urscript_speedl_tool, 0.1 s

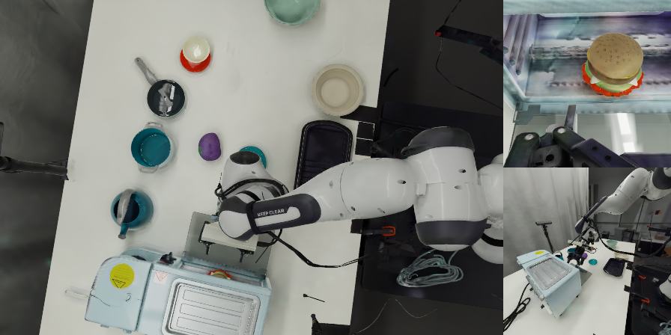R -62 1260 -166, -17 64 -75, -97 1 22, 88. Camera 1378, 1 100 6, 100 -1 0

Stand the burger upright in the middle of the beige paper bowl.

speedl(in_tool([0.016, 0.001, 0.024, 0.00, 0.00, 0.00]), a=5)
rq_move(1)
